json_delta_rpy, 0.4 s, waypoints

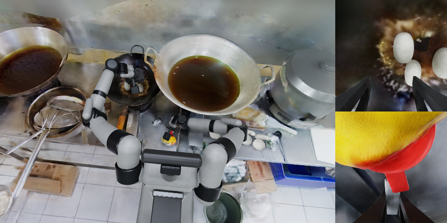R 380 -11 32, 16 -8 -98, 41 91 -1, 14. L 569 231 259, 34 -15 -93, -16 96 -22, 52. Camera -177 2 1185, 51 3 -86, 9 -100 1

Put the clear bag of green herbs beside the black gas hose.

{"right": {"position": {"x": 1.2, "y": 2.3, "z": -2.0}, "rotation": {"roll": 0.5, "pitch": -0.5, "yaw": 0.7}, "grip": 0.47}, "left": {"position": {"x": -0.1, "y": 0.0, "z": -0.1}, "rotation": {"roll": -0.1, "pitch": 0.0, "yaw": 0.0}, "grip": 0.58}}
